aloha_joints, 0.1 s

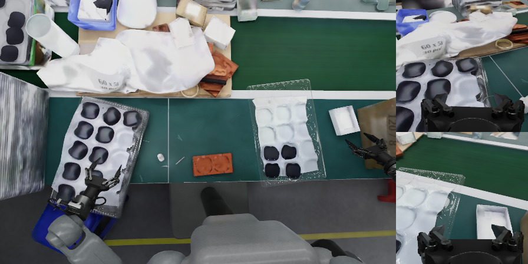R joints 45 -35 -87 96 48 -24 -42, 341 -593 169, 65 18 -74, 28 -96 1, 89. L joints 97 -67 -90 -115 -5 30 72, 289 460 188, 74 -29 -61, -38 -93 -1, 89. Camera 322 153 1128, 8 -6 -100, -5 -100 5
[1.702, -1.167, -1.563, -2.009, -0.089, 0.525, 1.263, 1.00, 0.786, -0.607, -1.523, 1.682, 0.841, -0.413, -0.733, 1.00]

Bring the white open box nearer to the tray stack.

[1.702, -1.167, -1.563, -2.009, -0.089, 0.525, 1.263, 1.00, 0.643, -0.429, -1.551, 1.596, 0.991, -0.400, -0.601, 1.00]
